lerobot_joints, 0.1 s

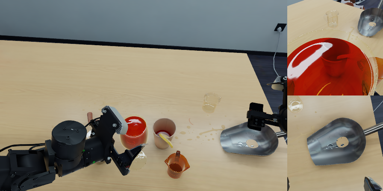R joints -10 64 66 -60 -1 0, 273 -353 195, 49 -8 -87, -18 -98 -1, 87. L joints -56 71 30 21 -6 0, 238 -2 149, 61 -71 -35, -76 -65 -1, 78. Camera -30 -55 605, 68 6 -74, 9 -100 0
{"right_j1.pos": -10.5, "right_j2.pos": 64.2, "right_j3.pos": 66.0, "right_j4.pos": -60.4, "right_j5.pos": -0.5, "right_j6.pos": -0.3, "right_grip.pos": 99, "left_j1.pos": -56.2, "left_j2.pos": 71.2, "left_j3.pos": 29.7, "left_j4.pos": 21.3, "left_j5.pos": -6.2, "left_j6.pos": 0.2, "left_grip.pos": 89}

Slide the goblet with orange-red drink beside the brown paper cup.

{"right_j1.pos": -10.5, "right_j2.pos": 64.2, "right_j3.pos": 66.0, "right_j4.pos": -60.4, "right_j5.pos": -0.5, "right_j6.pos": -0.3, "right_grip.pos": 100, "left_j1.pos": -56.3, "left_j2.pos": 71.2, "left_j3.pos": 29.7, "left_j4.pos": 21.3, "left_j5.pos": -6.5, "left_j6.pos": 0.2, "left_grip.pos": 62}
